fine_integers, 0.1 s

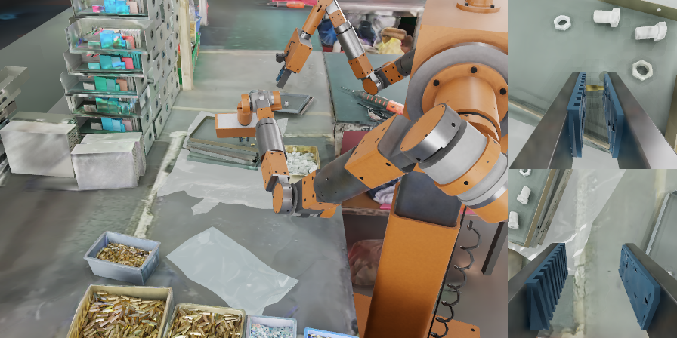R 486 -469 187, 41 15 -90, 34 -94 0, 37. L 526 -237 91, 28 -64 -71, -91 -41 1, 11. Camera 75 867 760, 30 -78 -55, -94 -35 0
48598,-46852,18719,-29461,-5200,-6676,3677,52557,-23714,9125,21602,-14006,8809,1149

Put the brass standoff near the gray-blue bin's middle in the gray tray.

48603,-46843,18723,-29458,-5199,-6704,3758,52524,-23739,8922,21619,-14012,8793,2649
